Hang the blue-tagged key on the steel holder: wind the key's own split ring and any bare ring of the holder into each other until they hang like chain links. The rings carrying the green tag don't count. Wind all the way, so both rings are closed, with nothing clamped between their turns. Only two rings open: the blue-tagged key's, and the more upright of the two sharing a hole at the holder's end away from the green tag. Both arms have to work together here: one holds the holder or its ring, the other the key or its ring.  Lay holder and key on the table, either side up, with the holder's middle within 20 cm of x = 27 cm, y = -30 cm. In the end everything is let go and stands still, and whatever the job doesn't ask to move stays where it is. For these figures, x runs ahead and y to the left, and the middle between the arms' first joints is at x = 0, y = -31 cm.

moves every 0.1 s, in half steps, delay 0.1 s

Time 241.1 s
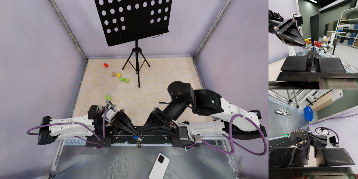C560 R506612266434522429450416520013 L500618263571460441437502422002

R500482478487474516500 L491478504496502491499
R502484482491480511500 L492480506495498493499
R504488485491482508500 L496482508495496493499
R505488487493484507500 L500484510495496496499
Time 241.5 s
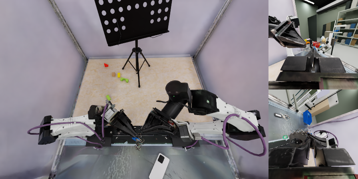C560 R505611265436518425453414520013 L499617262568459439435503424002

R505490487492484506500 L500486510495494496499
R505492489493486505500 L500488510495496496499
R505496489494488502500 L502492506496496498499
R503498491496492501500 L502494506
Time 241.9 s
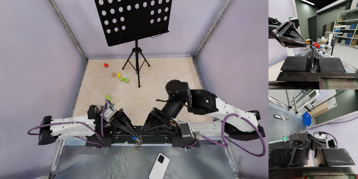C560 R505610264439515422454414520013 L499615263568458440435504424002

R504500492496494501500 L503498505
R504500495 L502500503
hold
R503496501
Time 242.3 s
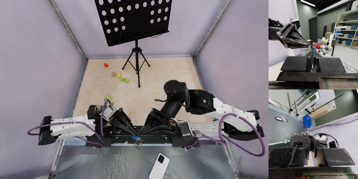C560 R506610263441513420453414520013 L499615264568457441436503423002

R503498501
hold
hold
hold
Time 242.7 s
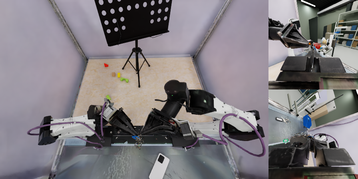C560 R506610263441513420454414520013 L499615264569456442436503423002

hold
R497502502
R497502502
R496502501
R493502497
R492502496
R493504493
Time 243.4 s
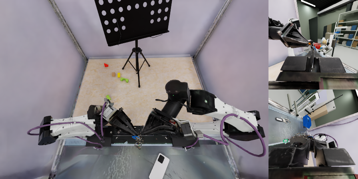C560 R506609263441513420454414521013 L499615264569456442436503423002

R493504493
R493504490499502498500
R494502487
R494502487
